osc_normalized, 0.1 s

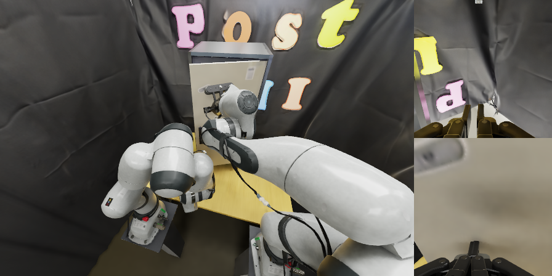R 425 81 680, 71 46 -53, 56 -83 1, 0. L 330 273 350, 82 51 26, -53 85 1, 12. Camera -192 -57 1061, 70 19 -69, 25 -97 0

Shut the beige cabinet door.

[0.048, 0.015, -0.005, 0.000, 0.005, -0.027, 0.99, 0.002, 0.000, 0.000, 0.000, 0.000, 0.000, 0.74]
